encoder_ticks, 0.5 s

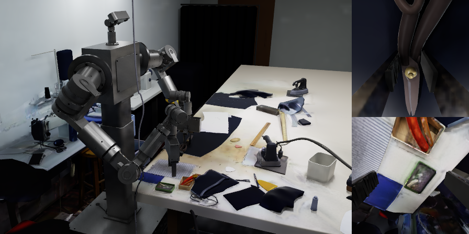R joints 138 -72 -113 -96 34 138 15, 388 -272 94, 1 0 -100, 50 -86 0, 96. L joints 56 84 -34 -104 -34 123 4, 308 203 21, -1 0 -100, -100 -5 1, 27. Camera 896 -1615 886, -32 88 -34, 94 34 0
3624,1231,762,953,2429,3615,2219,96,2689,3003,1658,864,1667,3445,2096,27

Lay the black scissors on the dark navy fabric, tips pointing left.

3624,1231,762,953,2429,3615,2219,96,2691,3003,1659,864,1668,3444,2096,50
